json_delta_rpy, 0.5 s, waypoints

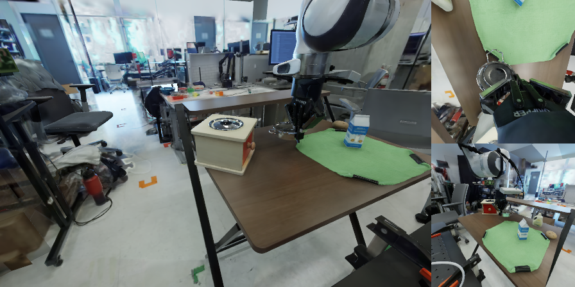R 624 58 66, -3 -2 -100, -100 8 3, 9. Camera 260 448 288, 84 -29 -46, -34 -94 -3

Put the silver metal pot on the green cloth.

{"arm": {"position": {"x": -162.8, "y": -143.7, "z": 13.0}, "rotation": {"roll": 1.2, "pitch": -1.5, "yaw": -17.3}, "grip": 0.00}}
